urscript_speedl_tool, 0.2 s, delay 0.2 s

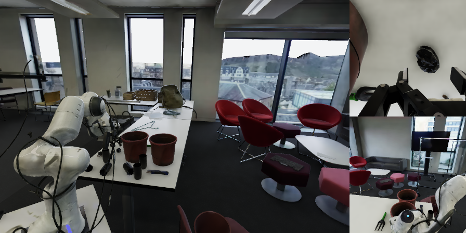R -482 668 1357, 19 93 31, -96 11 25, 64. Camera 735, 1 28 96, 100 -3 0

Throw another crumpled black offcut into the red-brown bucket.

speedl(in_tool([-0.002, 0.000, 0.003, 0.00, 0.00, 0.00]), a=5)
rq_move(65)
